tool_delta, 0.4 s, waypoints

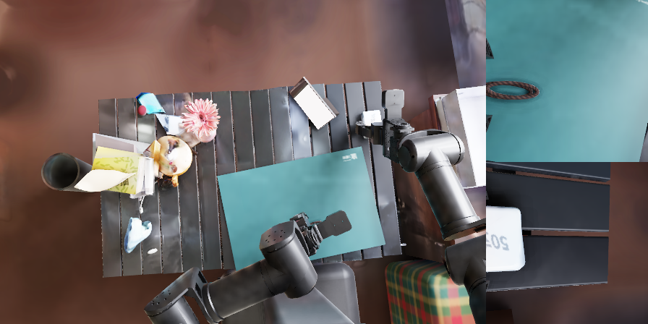R 392 1242 283, -3 91 41, 100 0 9, 67. L 182 1167 -26, 27 95 13, 42 0 -91, 49. Camera 1257, 0 99 13, 100 0 0

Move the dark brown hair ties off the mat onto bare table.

R498499482500500500511 L503502513498495506501
